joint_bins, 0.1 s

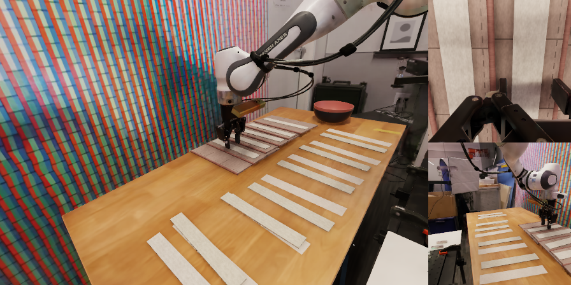R joints 1 54 17 -76 -19 128 22, 723 160 33, 1 -2 -100, -1 100 -2, 49. Camera 187 673 396, 71 -56 -43, -65 -76 -9

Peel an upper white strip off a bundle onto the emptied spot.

130 118 129 111 128 134 134 149
